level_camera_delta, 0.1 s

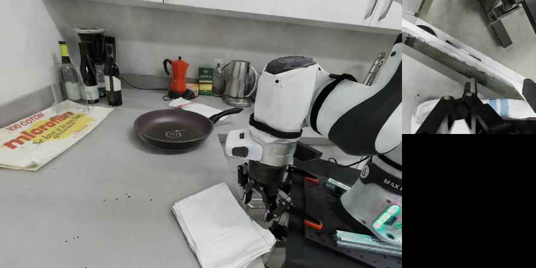R 168 365 338, 8 100 5, 56 0 -83, 59. Camera 805, 4 45 89, 100 -9 0

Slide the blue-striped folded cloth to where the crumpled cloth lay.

R456504482499501503499
